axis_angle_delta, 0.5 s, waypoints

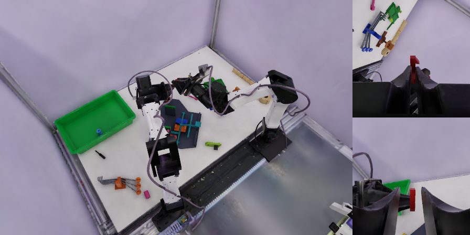R 396 -11 309, 97 14 22, 22 -89 -39, 35. L 408 19 271, 42 -75 -51, 58 -20 79, 8. Camera -167 411 1055, 45 -33 -83, -60 -80 0

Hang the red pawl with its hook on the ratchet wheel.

right position: 0.2 -0.2 0.0; rotation: -0.26 0.23 -0.94 0.3; gripper: 3.6
left rotation: 0.73 -0.67 -0.13 0.1; gripper: 0.0
